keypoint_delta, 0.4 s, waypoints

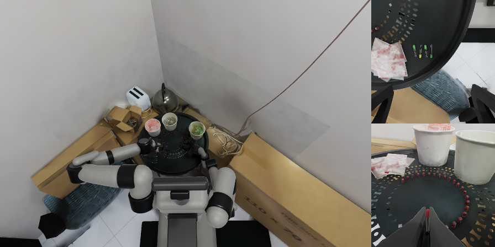R -53 1271 596, -86 20 48, 48 -1 88, 4. L -218 1141 474, -1 100 0, 1 0 -100, 89. Camera 1305, -2 86 51, 100 2 0

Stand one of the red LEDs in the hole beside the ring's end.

R504504498501502503497502495
